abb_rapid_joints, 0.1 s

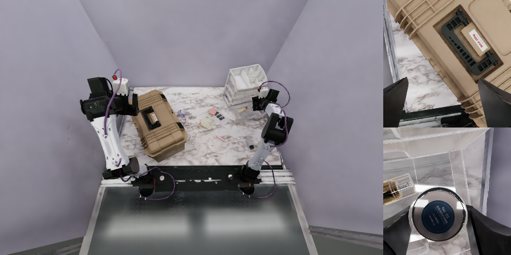R joints -22 116 84 -11 -13 -27, 503 -481 86, 75 -6 -66, 9 -98 19, 62. L joints 17 80 118 -85 19 19, 269 339 372, 70 -12 -71, -17 -99 0, 86. Camera -173 42 953, 49 -2 -87, -2 -100 1
T_ROB_R: MoveAbsJ [-21.8,115.8,84.4,-11.1,-12.6,-26.5], vmax, fine, tool0;
T_ROB_R: g_MoveTo 62.2;
T_ROB_L: MoveAbsJ [16.7,80.1,118.1,-85.4,19.1,18.8], vmax, fine, tool0;
T_ROB_L: g_MoveTo 86.1;

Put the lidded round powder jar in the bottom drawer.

T_ROB_R: MoveAbsJ [-21.3,117.4,80.9,-6.1,-11.1,-25.2], vmax, fine, tool0;
T_ROB_R: g_MoveTo 50.7;
T_ROB_L: g_MoveTo 87.0;
